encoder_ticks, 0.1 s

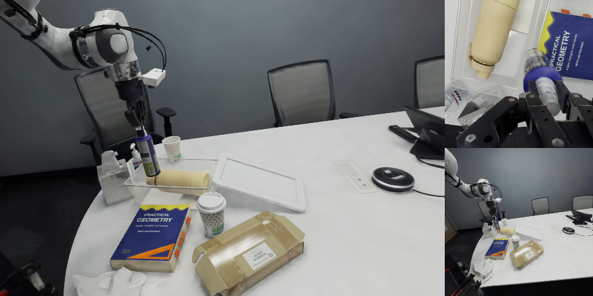R joints -5 26 20 -104 -14 128 -103, 631 141 322, 2 -3 -100, -83 -56 0, 27. Camera 124 -535 637, 72 52 -45, 54 -83 -10
1996,2346,2273,866,1887,3502,876,27

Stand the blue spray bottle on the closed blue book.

1928,2246,2286,671,1929,3598,807,0
